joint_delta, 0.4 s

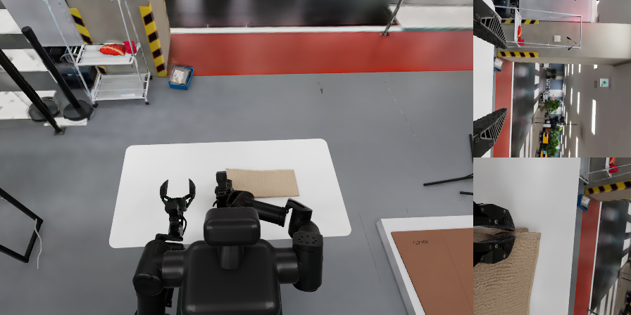R joints -46 -17 79 -89 -78 10 -73, 530 15 51, 79 -5 -62, 0 -100 9, 9. L joints 27 9 -3 -125 6 -2 9, 465 229 227, 100 3 7, 3 -100 4, 95. Camera -180 4 1374, 54 -3 -84, -3 -100 2

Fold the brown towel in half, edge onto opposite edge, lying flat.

R510514506534511491516491
